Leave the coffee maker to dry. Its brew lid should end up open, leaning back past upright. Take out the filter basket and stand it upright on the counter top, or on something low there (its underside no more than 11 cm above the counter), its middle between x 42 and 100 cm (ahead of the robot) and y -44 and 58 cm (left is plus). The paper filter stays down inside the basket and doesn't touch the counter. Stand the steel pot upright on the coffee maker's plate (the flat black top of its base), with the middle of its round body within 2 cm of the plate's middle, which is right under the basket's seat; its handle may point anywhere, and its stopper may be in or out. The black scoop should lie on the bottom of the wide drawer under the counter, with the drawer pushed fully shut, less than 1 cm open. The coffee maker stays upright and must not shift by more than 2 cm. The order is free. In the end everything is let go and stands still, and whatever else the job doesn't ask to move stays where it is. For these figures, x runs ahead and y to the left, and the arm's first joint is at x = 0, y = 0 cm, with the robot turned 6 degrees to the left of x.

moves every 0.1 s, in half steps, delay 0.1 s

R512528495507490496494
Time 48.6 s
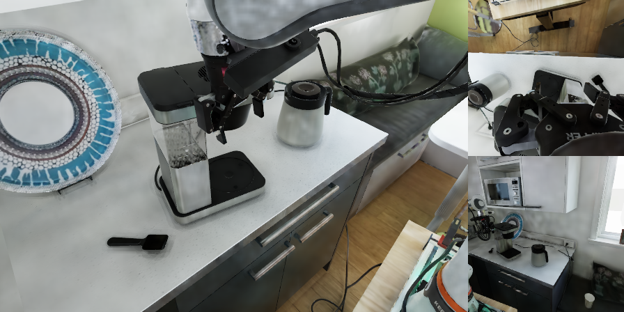C541 R505582363515598512425519437087e605509308

R521554489517480490494
R523560489519478490495
R532570487526472488494
R540570489528470488494
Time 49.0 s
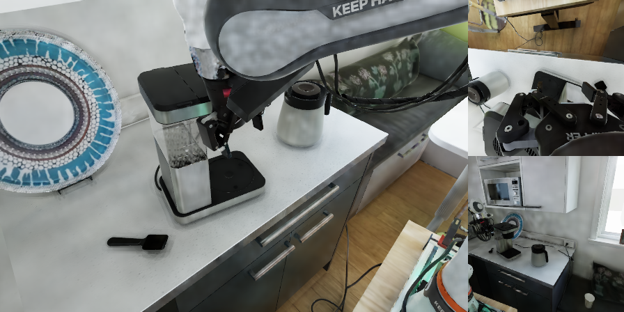C541 R507593360520596520433529431078e606509306

R539558493525472490495
R541562492527470490494
R543564492530468489494
R538556495525472490495
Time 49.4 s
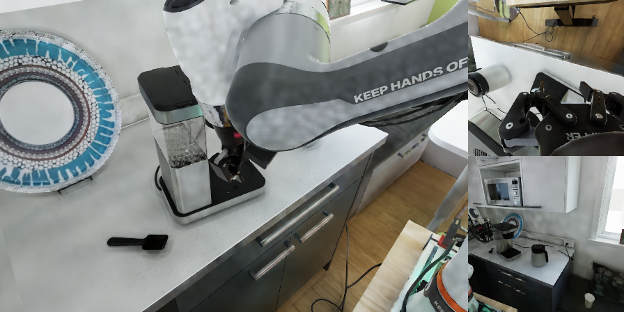C541 R512603357522591534446541426069e608509303

R539562491527470490494
R539564493529470491494
R532554496527474492495
R535560492527474490494
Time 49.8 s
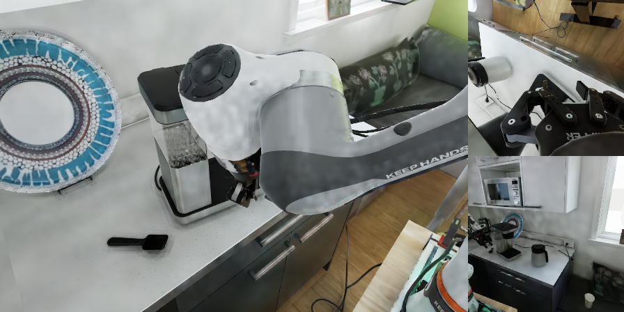C541 R516613355522586546459551424063e610510301

R535564492529472491494
R530554495525474492495
R531562491527472492494
R531566491527470490494
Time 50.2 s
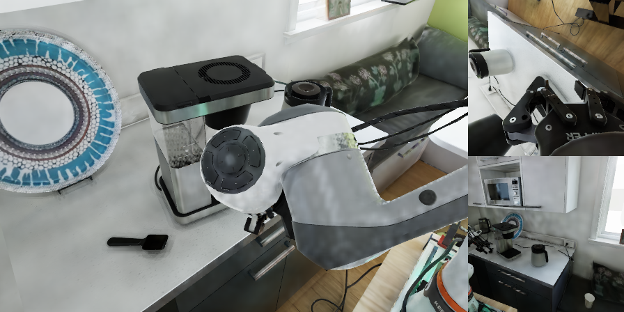C541 R521623353520578560474563427053e610510299

R524558494525474492495
R525568490523474491494
R524574487523472489494
R519568490521476491495
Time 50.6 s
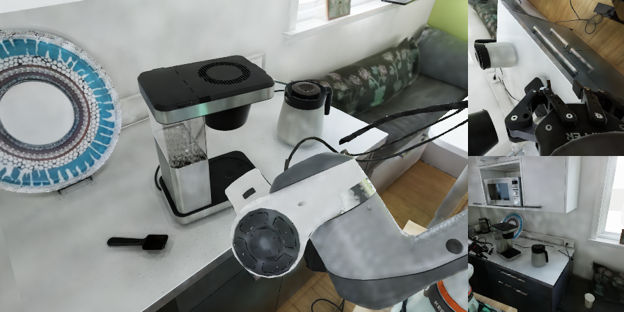C541 R526631352516569570487572432044e608510299

R519578488521474491494
R519584488521472489494
R517574492517476490495
R517582496519476488495
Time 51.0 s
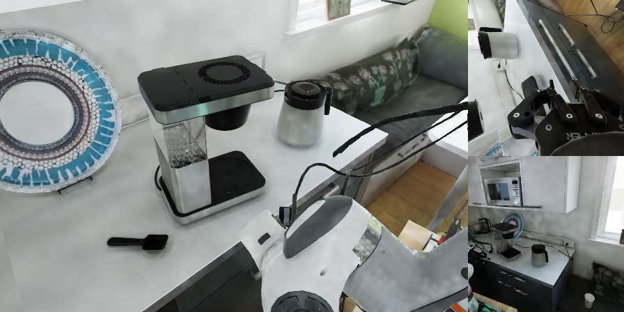C541 R530642349508560580501580440038e600510303

R516586500522476487495
R512578503517480488500
R506592508516480487500
R498598516516478487500
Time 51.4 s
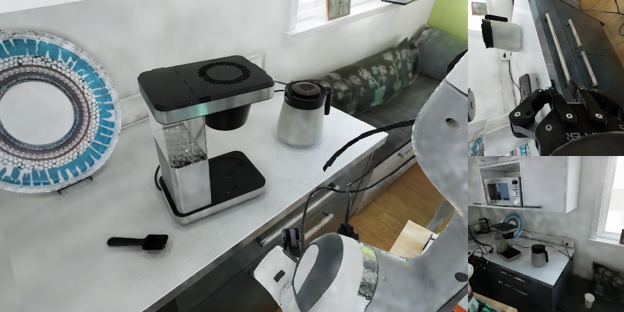C541 R533652350500548587515587452033e582514315

R491596520517478490500
R484600531515482491500
R477598542513486491500
R472594553513488491500
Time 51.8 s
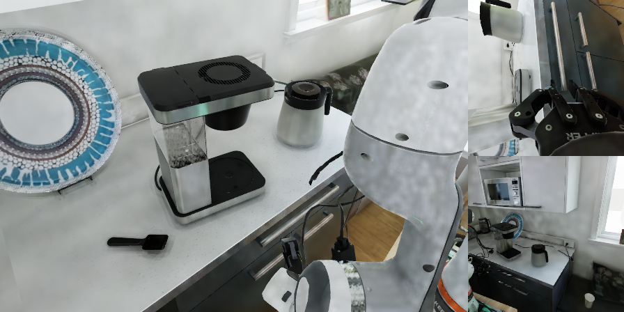C541 R532664355492541591524589462033e566524327

R475570541510492494500
R479558544507496498500
R479544544
R478532546504498501500
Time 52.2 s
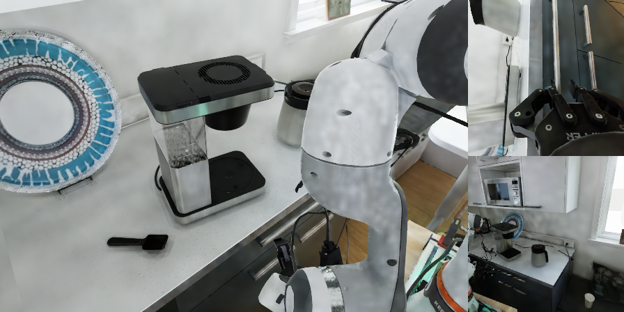C541 R530673362491539591528589465033e557532334

R481522541
R485518535
R488516532
R488514530
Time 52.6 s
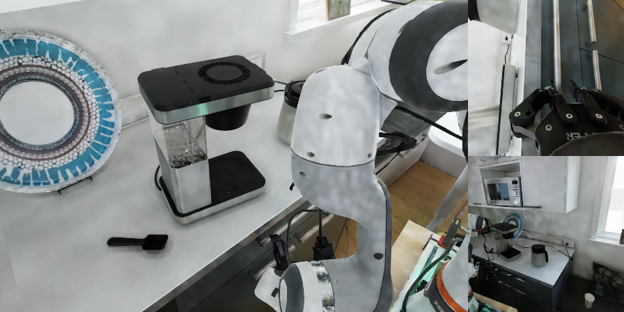C541 R529675366490538592528590466033e555535336

R491514529
R491514529
R491514529
R493516529
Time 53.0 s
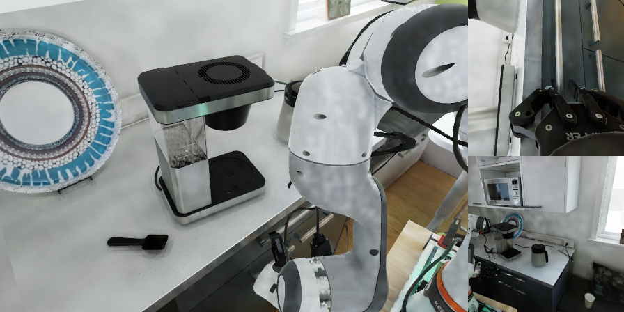C541 R529675369490537592528590467033e555536337

R494514525
R495514519
R495512513
R493510511
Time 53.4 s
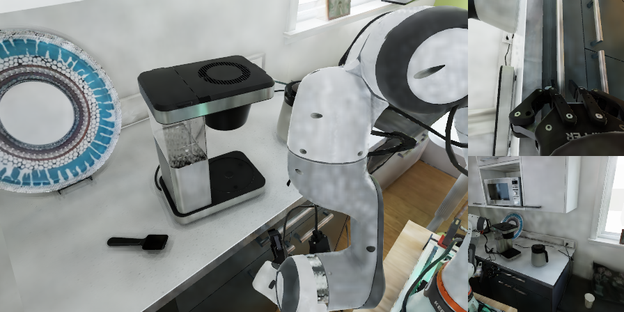C541 R529676371490537592528590467033e555536338

R494510509
R494510509
R496508509
R499508506
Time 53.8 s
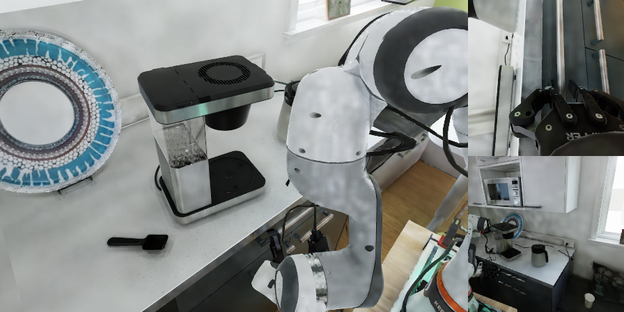C541 R528677372490538592528590466033e555537339

R499504504
hold
hold
hold
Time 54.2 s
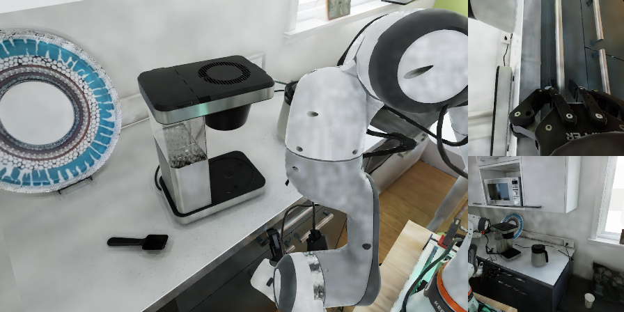C541 R528677372490538592528590466033e554537340

hold
R500498498500498500467
R500498498500498500467
R500498498500498500470
R502500499500498500480
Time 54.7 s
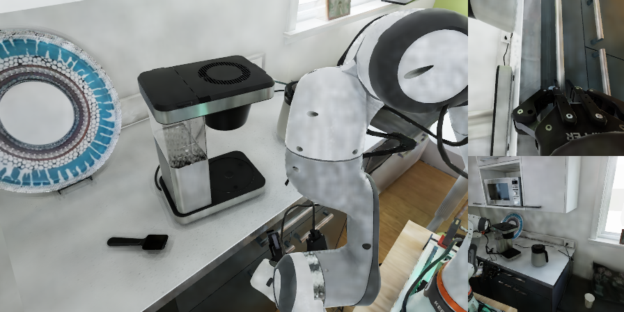C541 R527677372490537592527590466016e554537340

R503502497498500500484
R503502497498500500484
R521502474497500497484
R539504452495500497490
R559504430486500488490
R577504408476502480490
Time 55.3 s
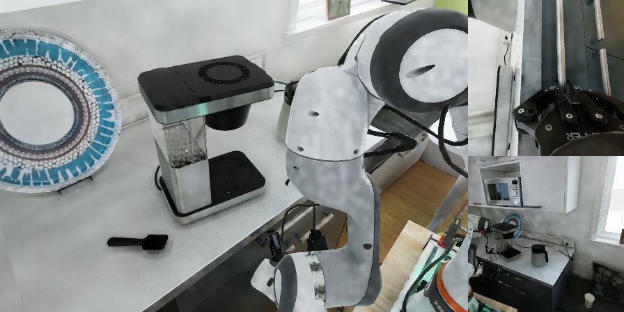C541 R528677371489538592528590466016e555536339

R577504408473502477490
R580506403468502471490
R580506403465502468490
R568506420468502471490
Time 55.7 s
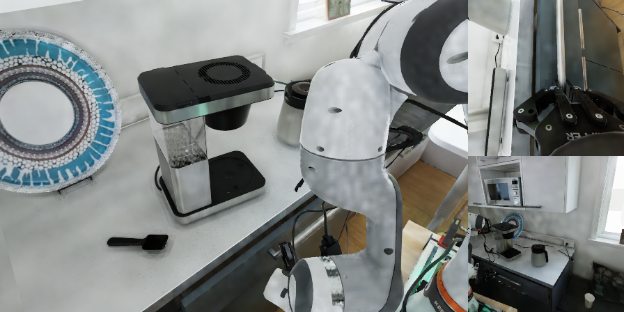C541 R538677360494549587537582456016e560530335

R568506420467504469490
R565506422467504469490
R562506427468504471490
R558506432475504477490
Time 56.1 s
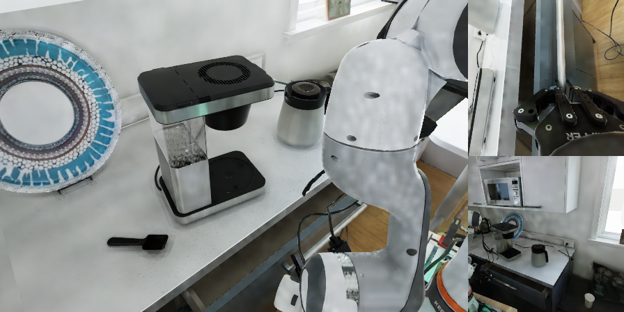C541 R546677350503562579546569444016e566524331

R553506439483502485490
R547506446488502489490
R541506451490502489490
R538506456492504492490
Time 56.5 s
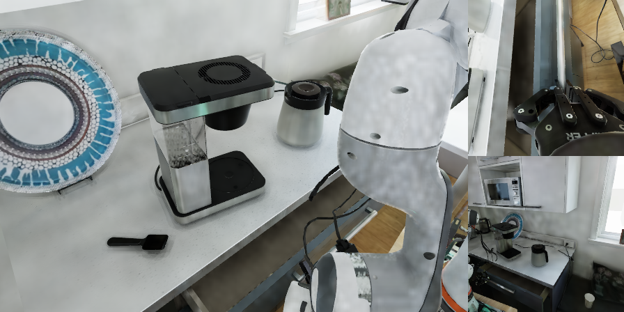C541 R550677344504565576549565442016e569522329

R535506461492504492490
R532506463492504492490
R532506463494504492490
R532506463494504492490
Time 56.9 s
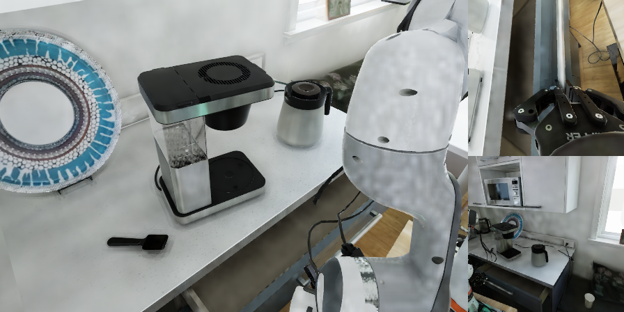C541 R552677342505565575549564441016e569522328

R532506465494504492490
R529506468494504492490
R526506471493502494490
R523506475495502495490
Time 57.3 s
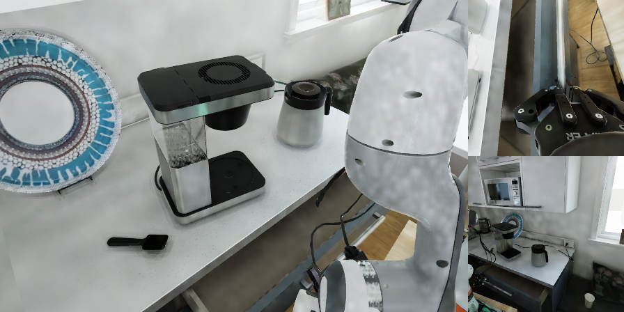C541 R553677341506566575550564441016e569521328

R520506476495504495490
R520506478495504495490
R520506478495504495490
R520506478495504495490
R520506478495504495490
R520506478495504495490
R520506478495504495490
R520506478495504495490
R520506478495504495490
R520506478495504495490
R523506473495504495490
R529506468495504495490
R532506465495504495490
R535506461495504495490
R532506463495504495490
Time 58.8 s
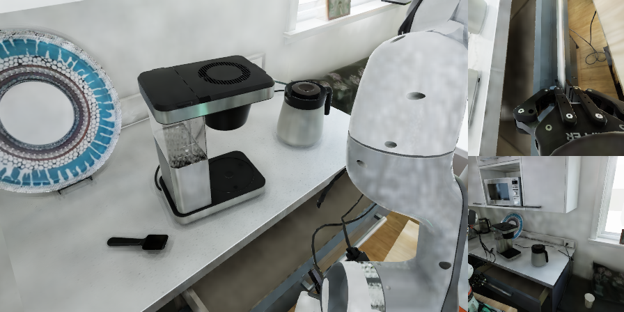C541 R554677339506566575550563441016e569521327

R529506468495504495490
R525506473495504495490
R520506476495504497490
R520506478495504497490
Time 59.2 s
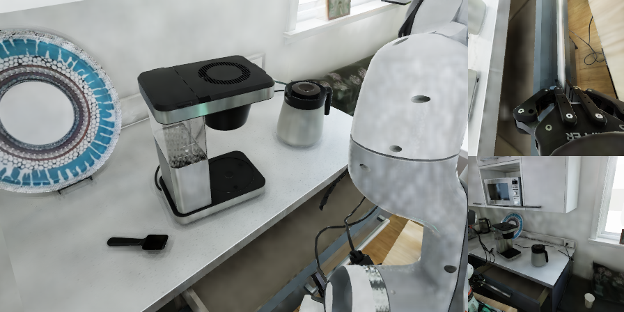C541 R555677338506566575550563441016e569521327

R520506478495504497490
R520506478495504497490
R520506478495504497490
R520506478495504497490
R520506478495504497490
R520506478495504497490
R520506478495504497490
R520506478495504497490
R520506478497504497490
R511504488497502497516
R503500497498500500516
R503500497498500500516
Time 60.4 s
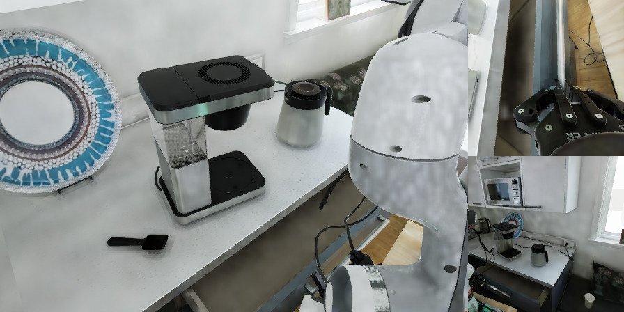C541 R555678337506567574550562440024e569521327

R501496504502500499508
R500494508
R501492511
R493468488502502499500
R486444467502502500500
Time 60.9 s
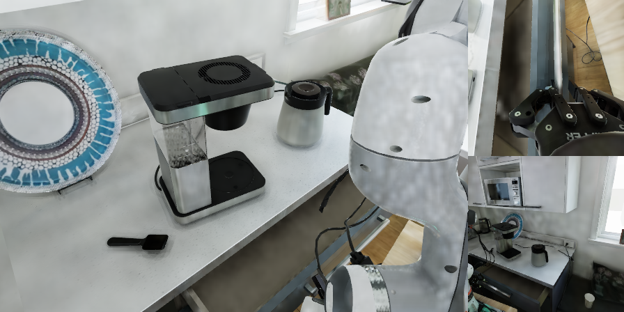C541 R556678336506568573550561439032e571520324

R462416455490510506500
R438394451481518512500
R409382469477522519500
R389374497479524526500
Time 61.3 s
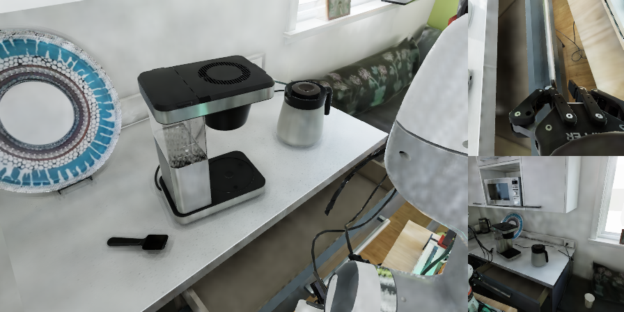C541 R548668325515578561541551425032e588513310

R384390518485520527514
R392410520488516524514
R404434513487516517511
R439464503490514508500
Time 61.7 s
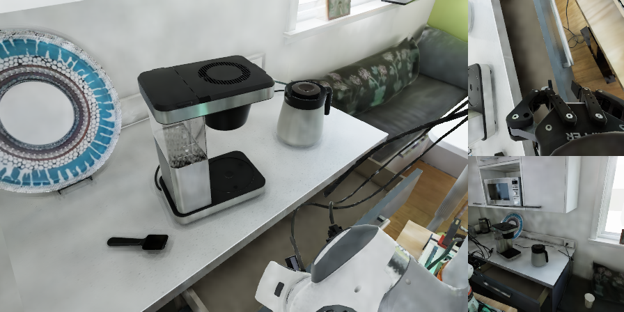C541 R533655328508583556530551420047e603510298

R440474499488514505510
R435478498486516505511
R422476499484518506509
R439486497485516502500
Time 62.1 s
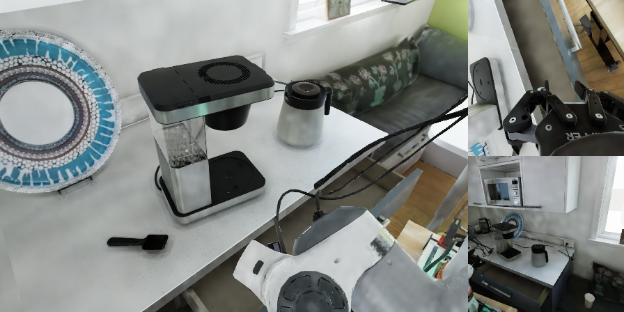C541 R523650329505585552522550416057e603510299

R436488498484516500507
R432488499482518499507
R419484500481518501506
R438488499484516500500
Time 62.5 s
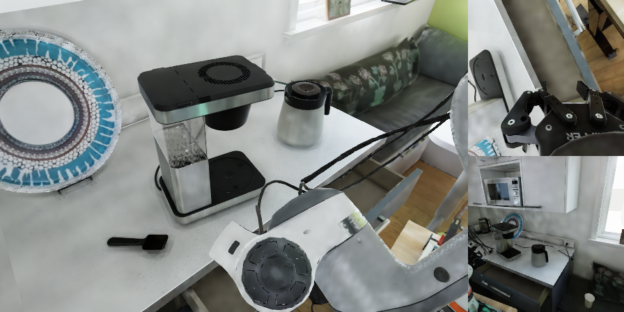C541 R512647330504588547514546412064e599510303

R436490500484516500505
R432490501484516500505
R418484504483518502500
R438490501486516499500
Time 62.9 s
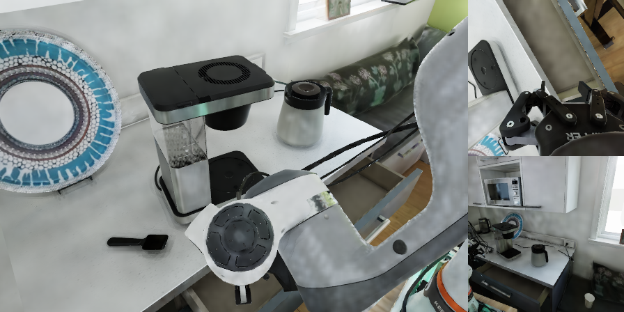C541 R500643332501591541506541409070e593511309

R435492502484518500500
R429494503484518500500
R418490506483520504500
R437494503485518500500
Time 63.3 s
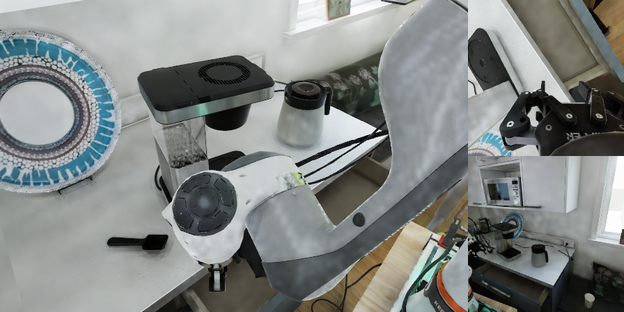C541 R491641334500593536500536407070e588512315

R433496506484518500500
R428498509483520502500
R416496514483522504500
R436498509485518500500
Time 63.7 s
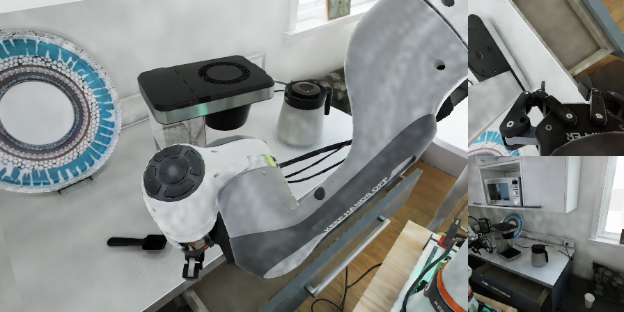C541 R479639338497595530492530405070e582514322

R433502512485518500500
R428506517483518502500
R423504520483518504500
R436506515485516502500
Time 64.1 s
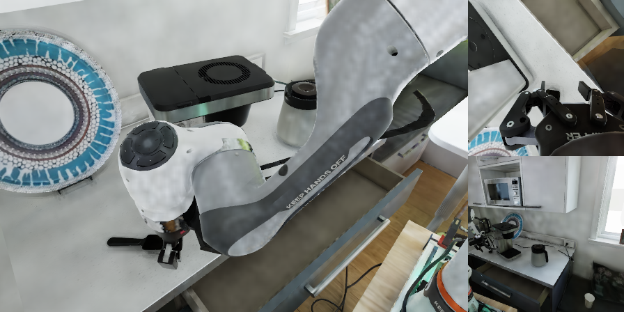C541 R471638342495597525485525404070e578517328

R443508514487514501500
R452510511487514501500
R457508508490512499500
R461508507490512499500
